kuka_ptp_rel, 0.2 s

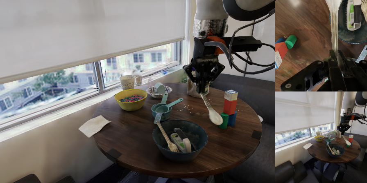R joints 29 -6 -16 -109 -4 107 53, 535 107 196, 8 -1 -100, 61 79 4, 9. Camera 292 604 423, 69 -61 -39, -69 -72 -9

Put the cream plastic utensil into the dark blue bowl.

PTP_REL {A1 -0.02, A2 2.98, A3 0.23, A4 1.37, A5 0.15, A6 1.37, A7 -1.18}
GRIP(0.0)
